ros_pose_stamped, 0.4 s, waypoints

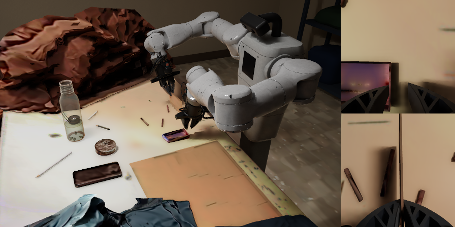R 274 -320 83, -20 44 -87, 97 19 -13, 2. L 258 -80 46, 4 -31 -95, -98 -18 2, 29. Camera 631 957 789, -23 -82 -52, -96 27 0
right_pose: {position: {x: 0.2738, y: -0.3202, z: 0.0831}, orientation: {x: -0.626, y: -0.738, z: -0.107, w: 0.227}}
right_gripper: {position: 0.0019}
left_pose: {position: {x: 0.2582, y: -0.0804, z: 0.0456}, orientation: {x: 0.761, y: -0.630, z: 0.115, w: 0.107}}
left_gripper: {position: 0.0293}

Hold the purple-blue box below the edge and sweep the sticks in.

right_pose: {position: {x: 0.2730, y: -0.3198, z: 0.0795}, orientation: {x: -0.626, y: -0.738, z: -0.107, w: 0.229}}
right_gripper: {position: 0.0000}
left_pose: {position: {x: 0.2618, y: -0.0784, z: 0.0477}, orientation: {x: 0.758, y: -0.633, z: 0.117, w: 0.099}}
left_gripper: {position: 0.0282}
